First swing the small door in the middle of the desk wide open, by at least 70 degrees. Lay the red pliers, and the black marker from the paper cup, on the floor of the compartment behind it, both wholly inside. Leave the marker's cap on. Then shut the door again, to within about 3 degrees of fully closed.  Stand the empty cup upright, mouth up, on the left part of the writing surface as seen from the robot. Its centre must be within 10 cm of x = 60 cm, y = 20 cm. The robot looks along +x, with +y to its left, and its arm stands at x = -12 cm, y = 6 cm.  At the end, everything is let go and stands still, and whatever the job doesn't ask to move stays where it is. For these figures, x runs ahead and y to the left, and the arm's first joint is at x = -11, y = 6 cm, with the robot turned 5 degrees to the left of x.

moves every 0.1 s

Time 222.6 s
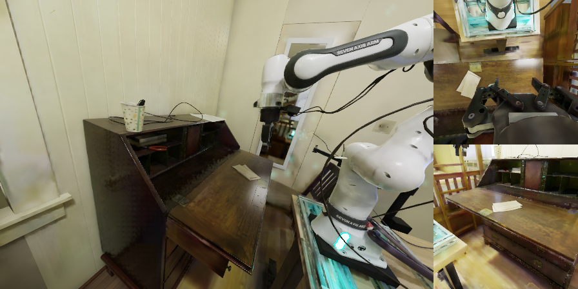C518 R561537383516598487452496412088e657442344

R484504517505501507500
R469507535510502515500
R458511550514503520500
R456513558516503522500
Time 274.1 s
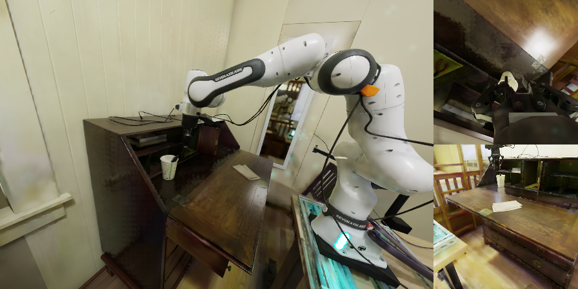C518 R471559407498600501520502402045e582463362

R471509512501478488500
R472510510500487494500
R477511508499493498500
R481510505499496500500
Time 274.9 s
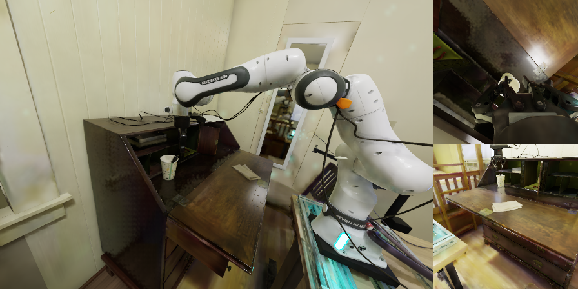C518 R466563409508600502534500406045e573473367

R489498500
R492494499
R495494498
R498496498
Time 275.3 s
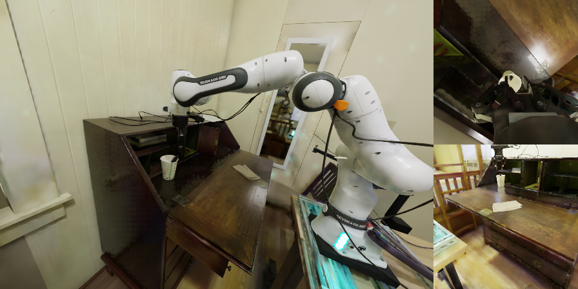C518 R464562410506600503535501406045e572475367

R501499498
R502501498
R502501498
R502501499
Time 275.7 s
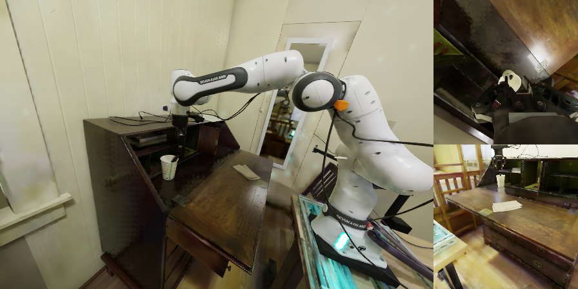C518 R463561409505600503535501406045e572475367

R503501500
R503501500
R503501500
R502500500
hold
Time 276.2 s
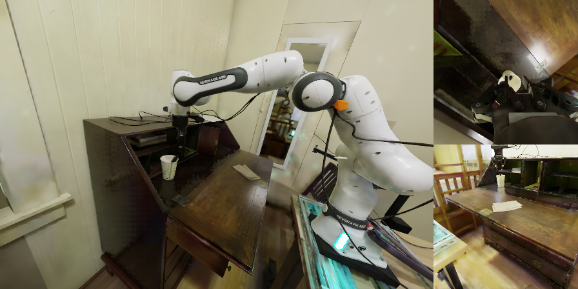C518 R464562409506600502535500406045e572475367

hold
hold
hold
hold
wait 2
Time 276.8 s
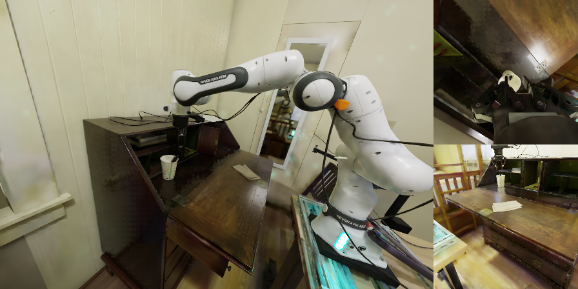C518 R464561409505600502535500406045e572474367

hold
hold
hold
R495511500500503500495
R490521500500505500495
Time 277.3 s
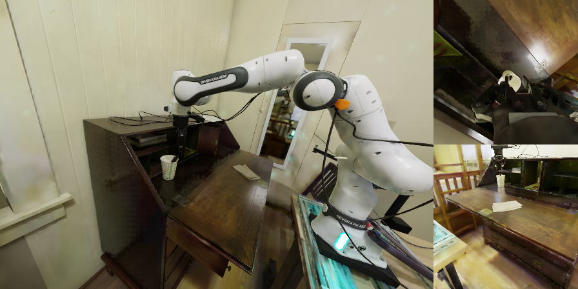C518 R464562409505600502535500406043e572474367

R486530501500508500500
R482536502501510499500
R483533503501508499500
R484525504502506500500
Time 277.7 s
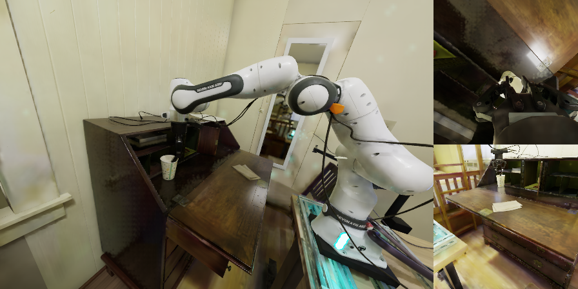C518 R463570408506600500529499404040e570478367

R486518505502504500500
R488514505502504500500
R489509504501503500500
R489506504501503501500
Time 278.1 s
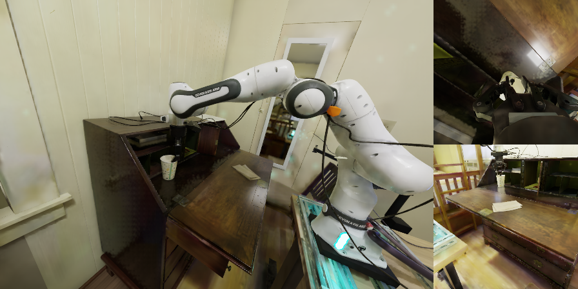C518 R462574409506600501528499404040e569480368

R489505504501503501500
R490504504501503500500
R491505504501503500460
R491505504501503500460
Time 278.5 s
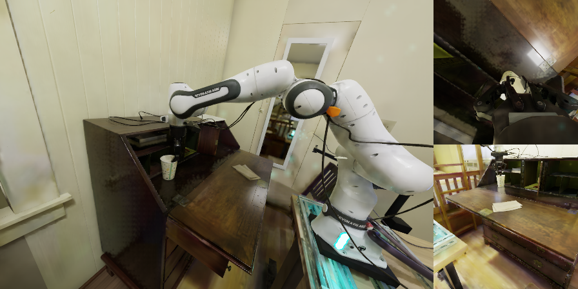C518 R462574409506600501527499404031e568481368

R491503504501502500464
R492501504501501500474
R495501503501501500483
R497501502501500500483
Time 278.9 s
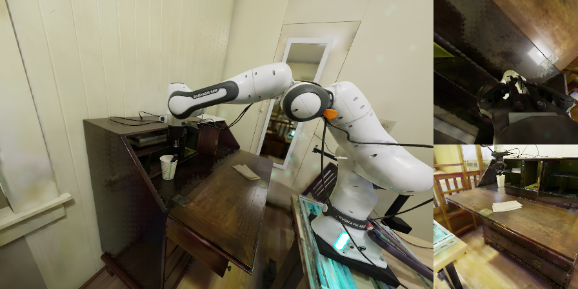C518 R460574409505600501526500403018e567483368

R498501501501500499483
hold
hold
hold
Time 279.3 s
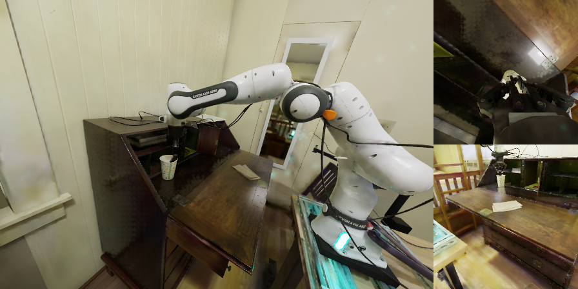C518 R459574409505600501526500403018e567483368

hold
hold
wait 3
R503487501
R506474502
